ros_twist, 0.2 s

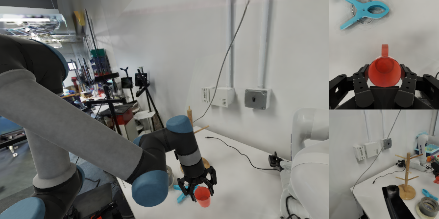R 483 -158 114, 10 -17 -98, 88 -44 17, 54. Camera 224 -415 576, 49 81 -32, 82 -56 -15

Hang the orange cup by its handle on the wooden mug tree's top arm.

twist: {linear: {x: 0.010, y: 0.049, z: 0.083}, angular: {x: -0.20, y: -0.33, z: -0.61}}
gripper: {position: 0.014}
